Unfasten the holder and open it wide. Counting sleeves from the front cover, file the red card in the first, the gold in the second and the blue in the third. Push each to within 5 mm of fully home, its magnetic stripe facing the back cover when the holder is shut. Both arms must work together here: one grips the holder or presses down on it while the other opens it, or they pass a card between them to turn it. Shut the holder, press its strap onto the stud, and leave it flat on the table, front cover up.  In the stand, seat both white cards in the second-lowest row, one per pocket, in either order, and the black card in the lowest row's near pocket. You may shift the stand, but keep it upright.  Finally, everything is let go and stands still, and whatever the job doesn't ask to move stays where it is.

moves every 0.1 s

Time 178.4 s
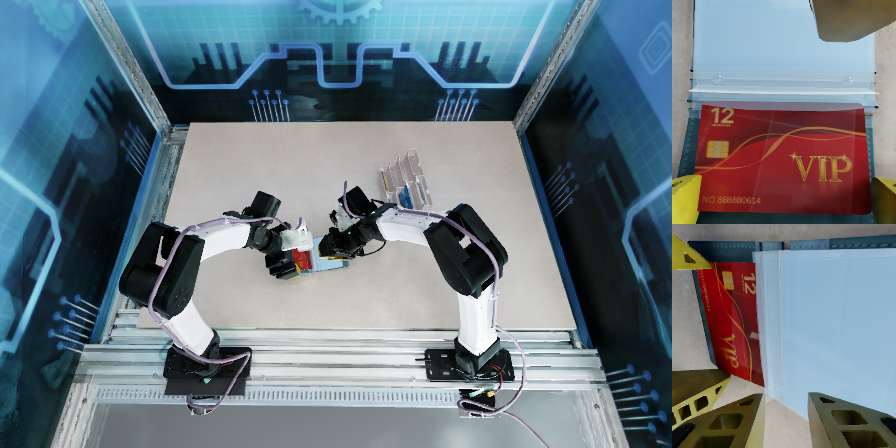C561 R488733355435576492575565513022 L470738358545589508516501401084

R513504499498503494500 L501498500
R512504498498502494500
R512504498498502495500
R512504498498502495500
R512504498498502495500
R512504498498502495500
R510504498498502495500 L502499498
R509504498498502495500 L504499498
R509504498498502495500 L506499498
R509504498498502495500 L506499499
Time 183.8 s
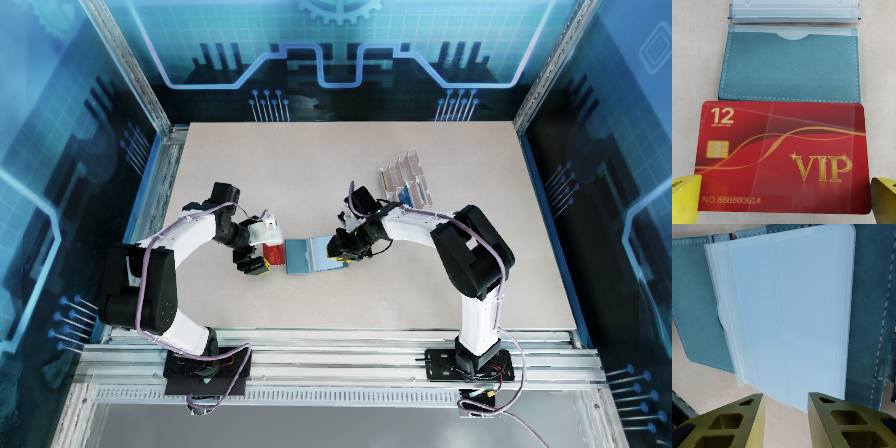C561 R494734355441580492580560507022 L452728357546588508515502401084

R498498501 L500502499
R498498500
R498498500
R498498500
R498498500
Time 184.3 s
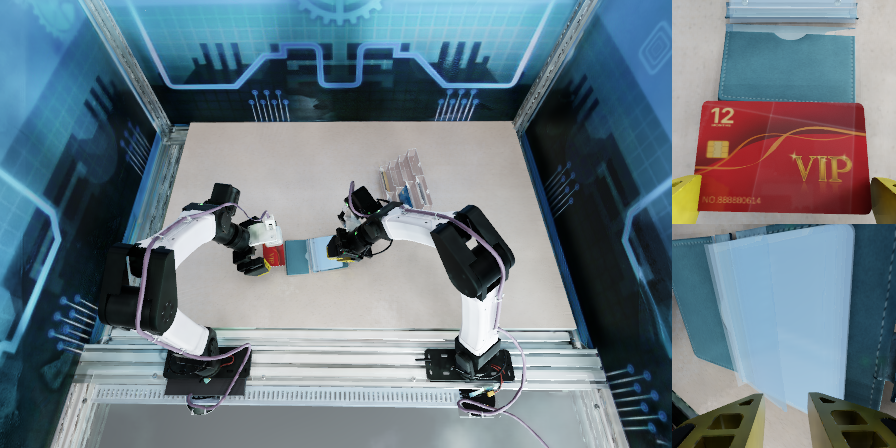C561 R494734355441580492580560507022 L452728357546589508515501401084

R498498500
R498498500
R498498500
R498498500
R497500501
R495501501
R494502501
R493504501
R491504500
R490505500
R489505499
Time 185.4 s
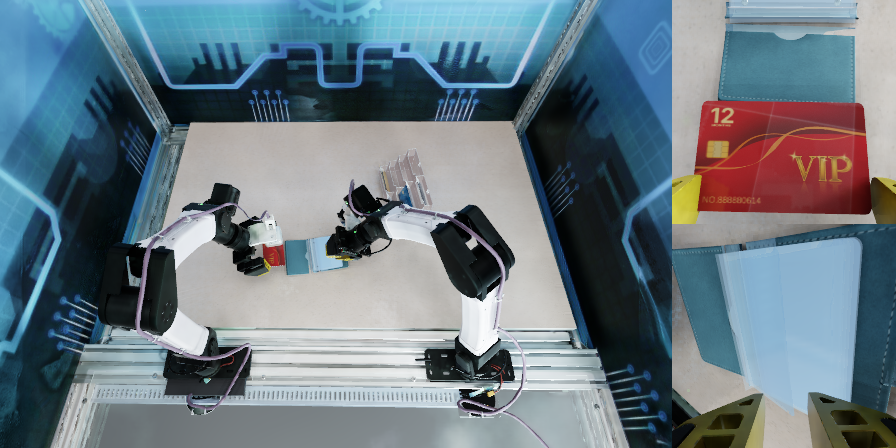C561 R493733356440580494579561507022 L452728357546589508515501401084

R487507498
R487509497
R487510497
R488512497
R489515496
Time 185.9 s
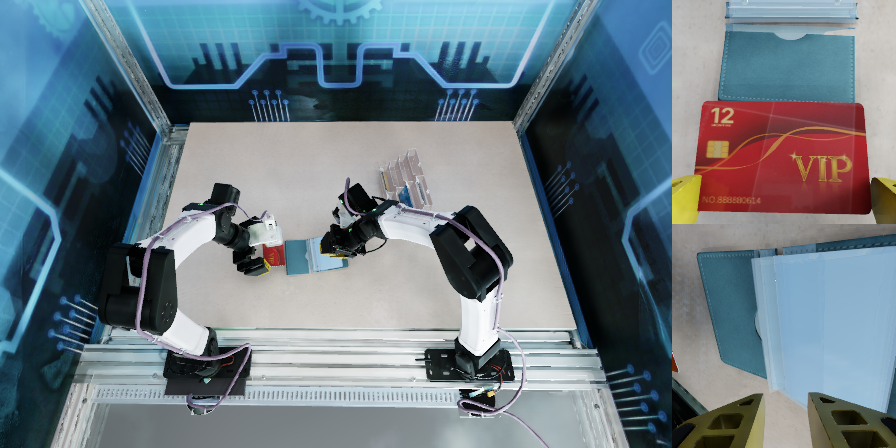C561 R489730356438578494578562508022 L452728357546589508515501401084

R492517496
R494517497499499498500
R496517498
R496516498
R497517497499499497500
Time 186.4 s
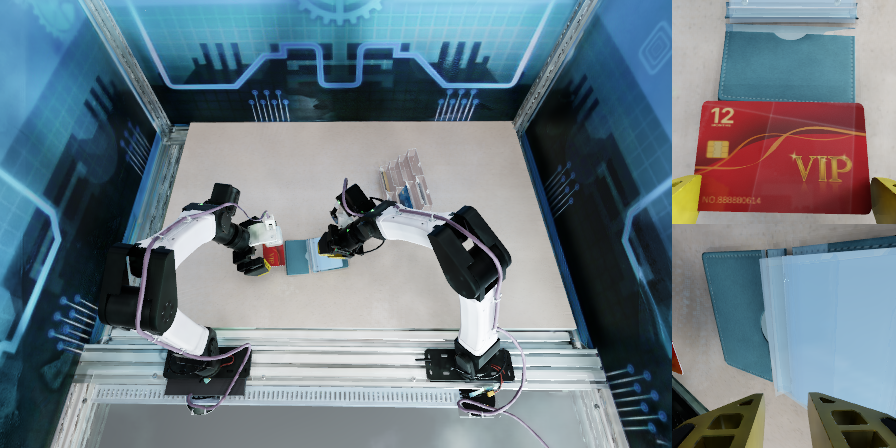C561 R488731356438578494578562508022 L452728357546589508515501401084

R497517497498499497500
R498514497498499497500
R499508499
R501506498
R502506497
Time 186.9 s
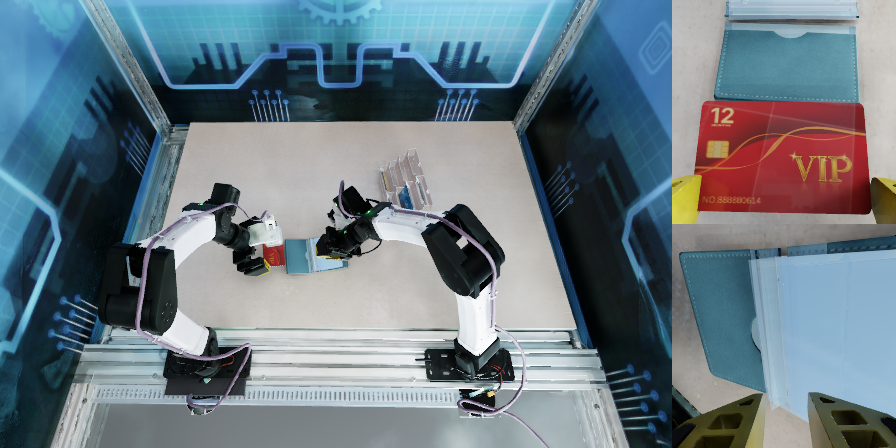C561 R487733356439579493578562509022 L452728357546589508515501401084

R502505497
R503505497
R503505497
R501495498
R500486499
R504488499500500492500
R508490500501500486500
R512494500502500482500
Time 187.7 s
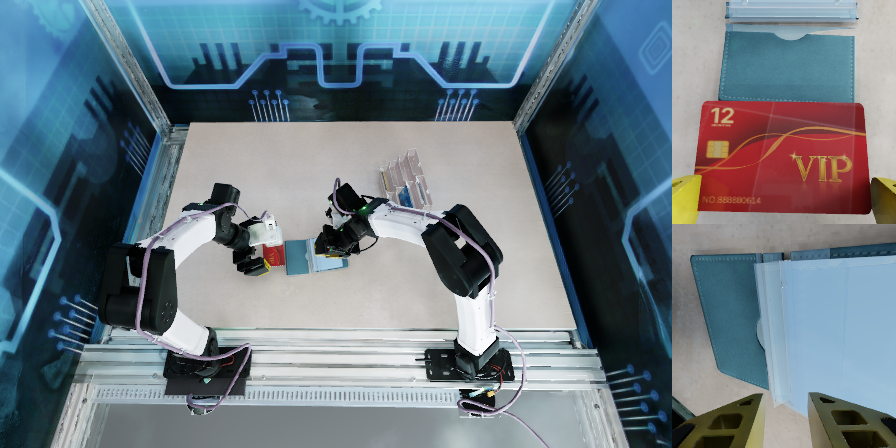C561 R486732356445583494583555509022 L452728357546589508515501401084

R516498498501500479500
R520501497501500477500
R522501497501500476500
R519499497501500482500
R516500497500500488500
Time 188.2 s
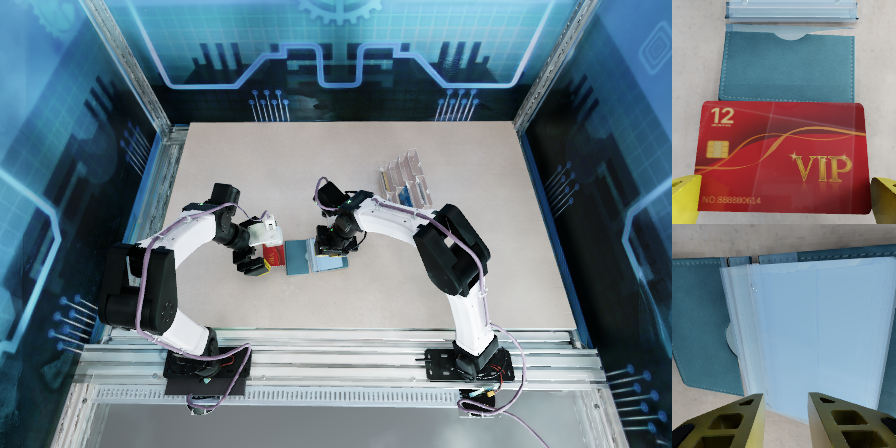C561 R489733357465594497593535510022 L452728357546589508515501401084

R513502497500500493500
R509501498499500496500
R506501499
R505502498
R505501498
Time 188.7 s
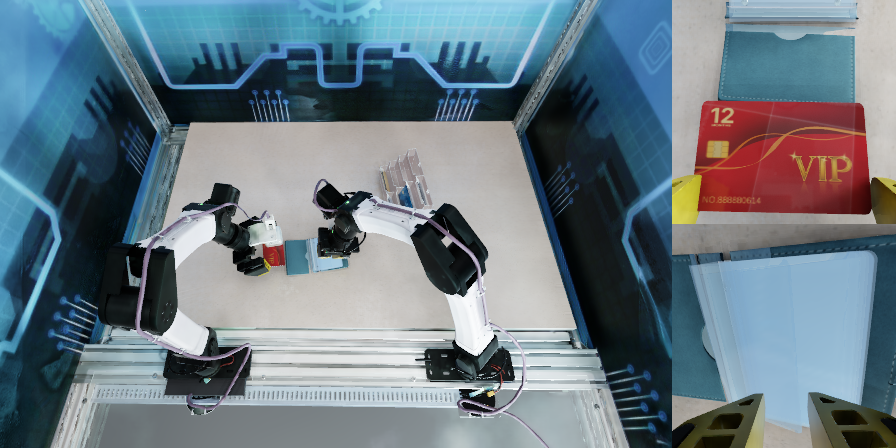C561 R491735356469595497595531510022 L452728357546589508515501401084

R505500498
R505500497
R505500497
R505500497
R505500498
R504500498
R504500498
R504500498
R504500498
R504500498
R503500498
R503500497
R501500497
R499500497
R498500497
R497499497
R496499497
R494499497
R492498497
R490498497
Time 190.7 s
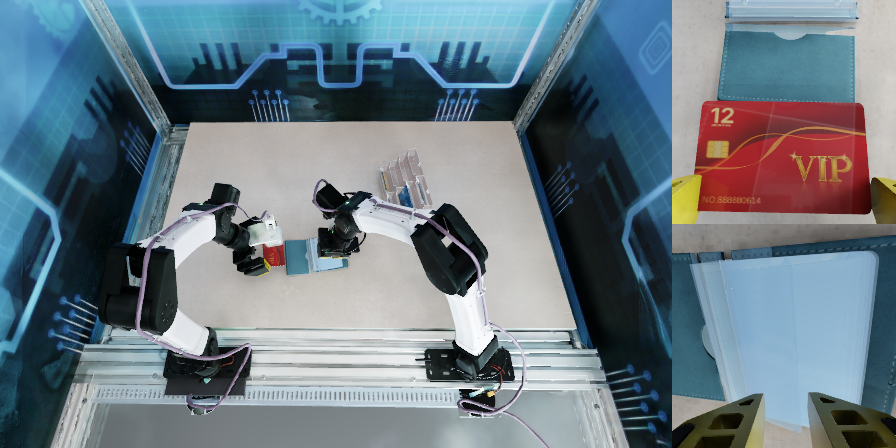C561 R491735356470595496595531511022 L452728357546589508515501401084

R489497497
R487496498
R485495500
R484493503
R485493504
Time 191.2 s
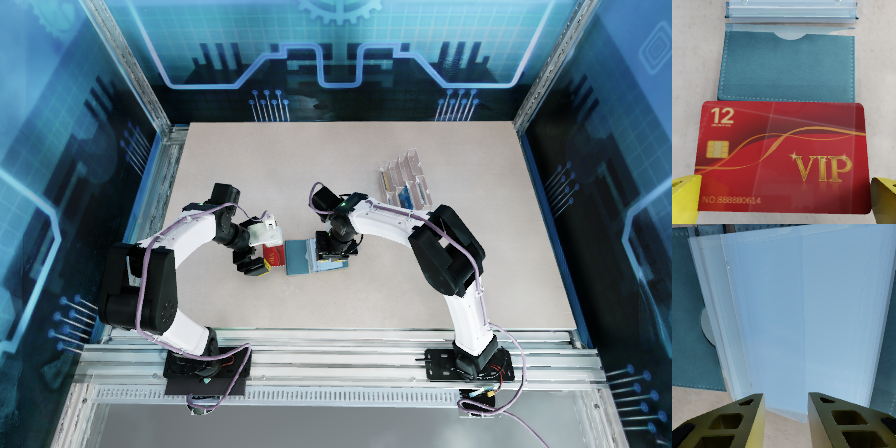C561 R490735354472596494595529511022 L452728357546589508515501401084

R486493506502501503500
R487494507502501503500
R486493507503501503500
R486493507503502503500
R487494507502502503500
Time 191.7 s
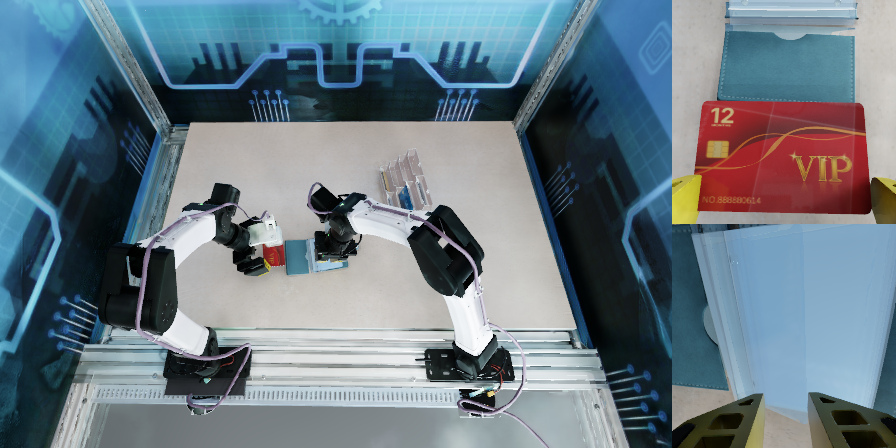C561 R489735353472596494595528511022 L452728357546589508515501401084

R488494507502501503500
R491496506502501503500
R495498504
R497499502
R498499501
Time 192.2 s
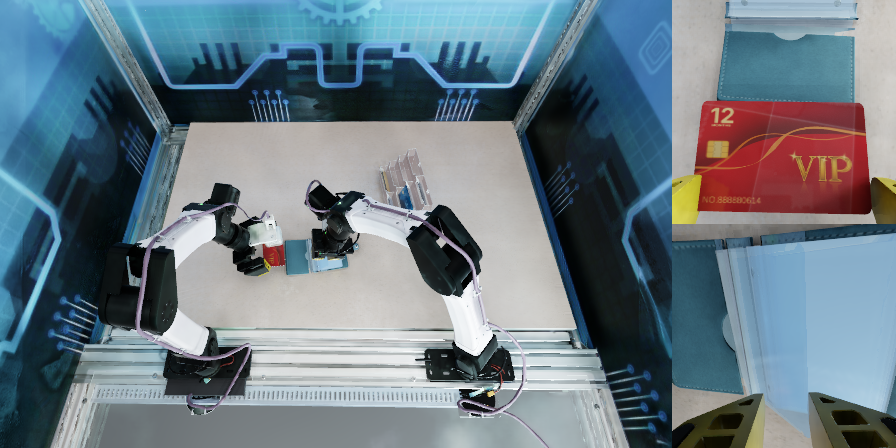C561 R487734355471596495595530510022 L452728357546589508515501401084

R498499501
R498499501
R498499501
hold
hold
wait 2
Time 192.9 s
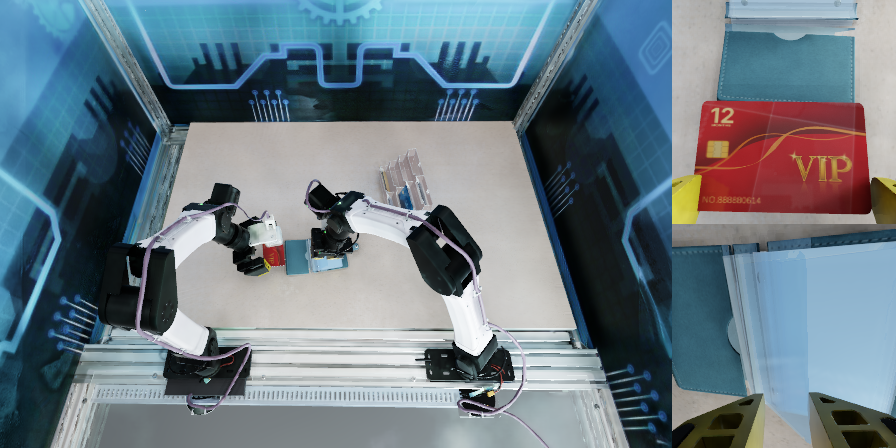C561 R487733355470595496595530510022 L452728357546589508515501401084

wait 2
R499499499500500501500
R496498499499500502500
R495497498499500504500
R493496498499500505500
R491494497499500506500
R491492496498500507500
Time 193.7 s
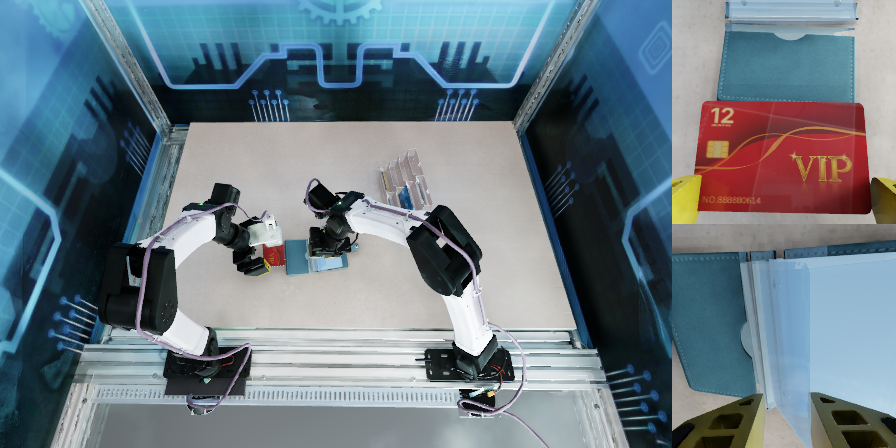C561 R485733356467594497594534510022 L452728357546589508515501401084

R491491495498500508500
R491490495498500508500
R490490494498500508500
R489488494498500508500
R489488494498500508500
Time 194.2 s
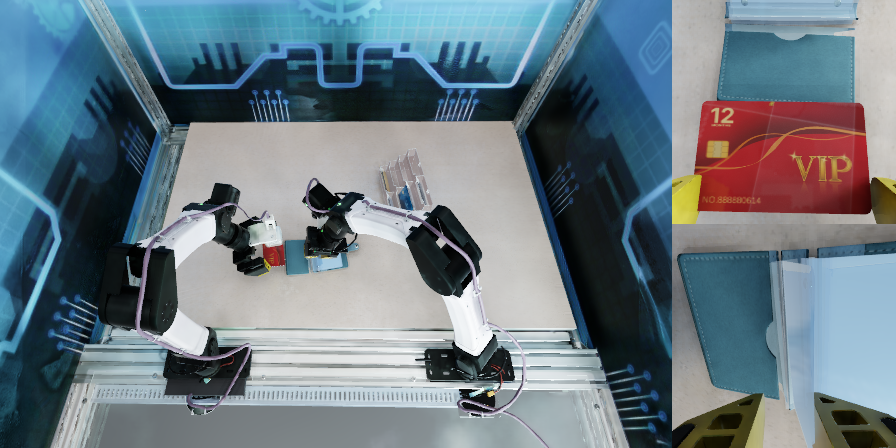C561 R481732355460592495591540510022 L452728357546589508515501401084

R489488494498500508500
R492489495499500507500
R492491495499499506500
R491492495499499506500
R490492495499499506500
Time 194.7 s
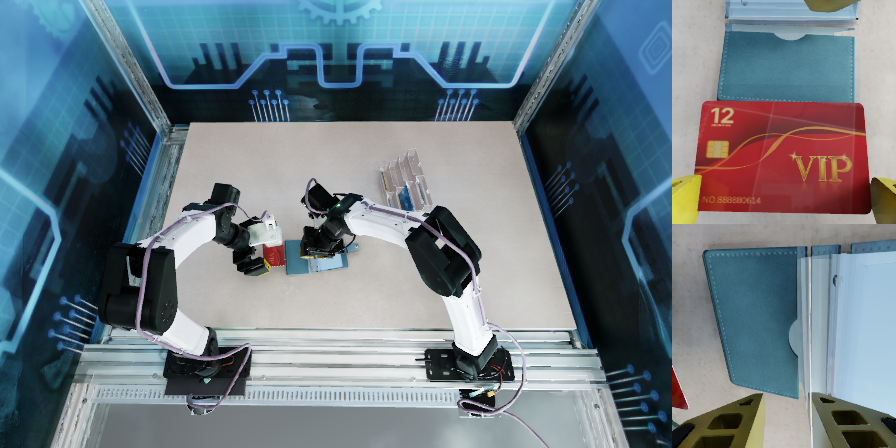C561 R478731355456590495589544510022 L452728357546589508515501401084

R489493495499500506500
R492493495499500505500
R495494496499500504500
R498495497499500503500
R499496497
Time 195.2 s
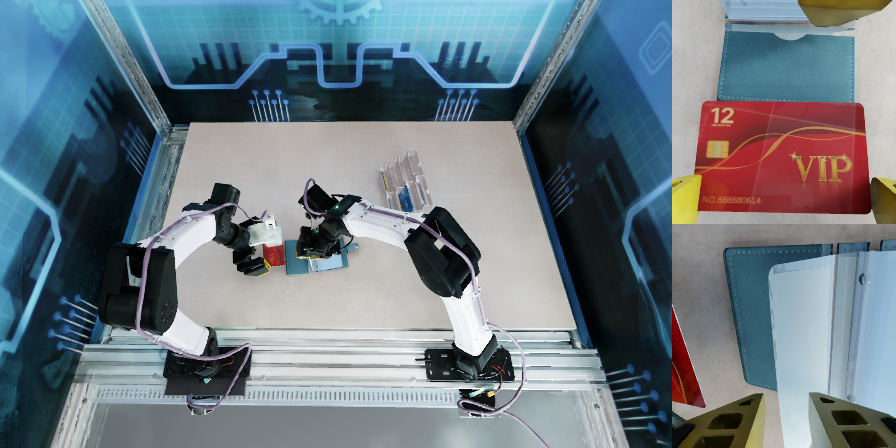C561 R476730354453588495588547509022 L452728357546589508515501401084

R499496497
R500496497
R500495498
R500494500
R499493501
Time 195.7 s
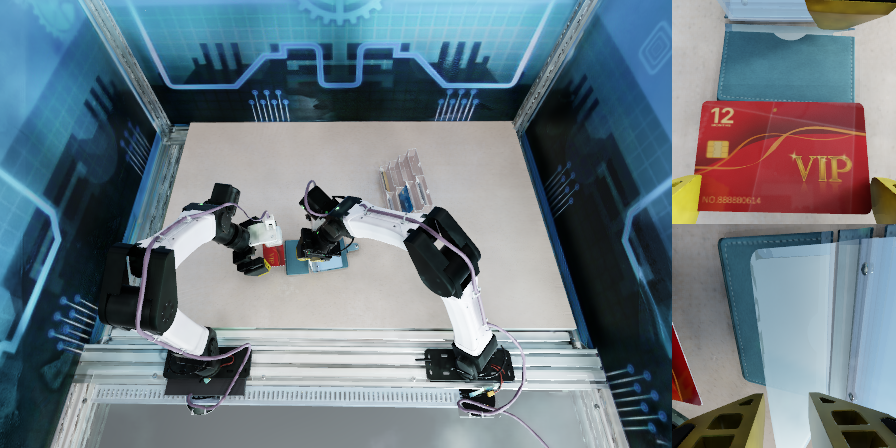C561 R476731353453588493587548509022 L452728357546589508515501401084

R499494501
R500495501
R500497501
hold
hold
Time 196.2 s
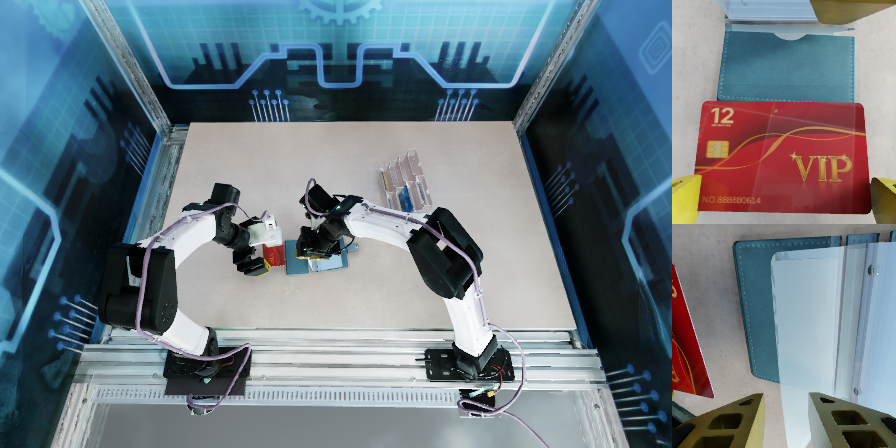C561 R476729353451587494587549509022 L452728357546589508515501401084

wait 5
R497501500
R493501499
R490501499
R486501498
R487501500
R490501503
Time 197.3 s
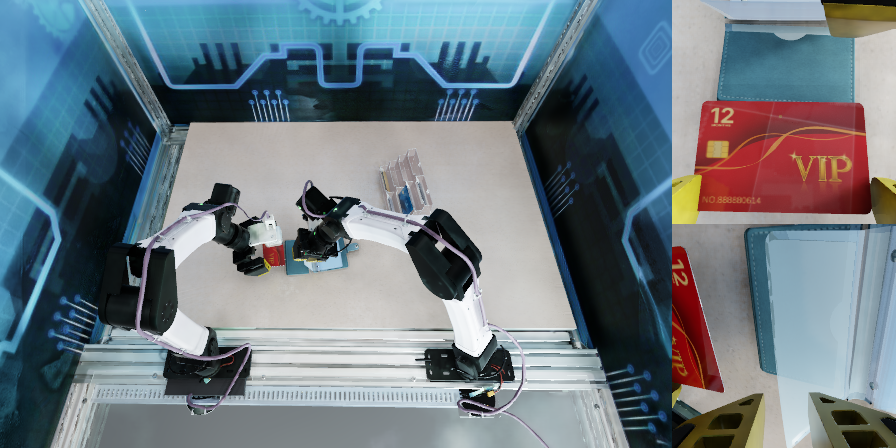C561 R474728352451587494586549509022 L452728357546589508515501401084

R495506505
R499511506
R501514506
R503517506
R504518505
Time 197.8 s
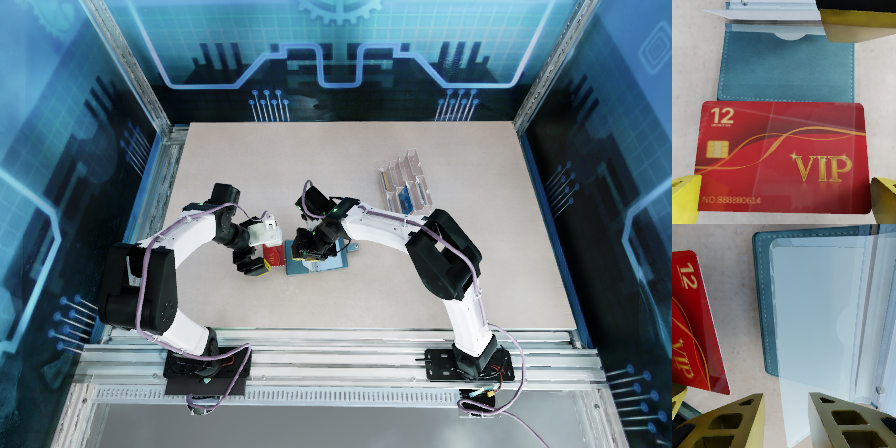C561 R473729352450586494586550510022 L452728357546589508515501401084

R504517503
R506513504
R509511505
R513510505
R514507506
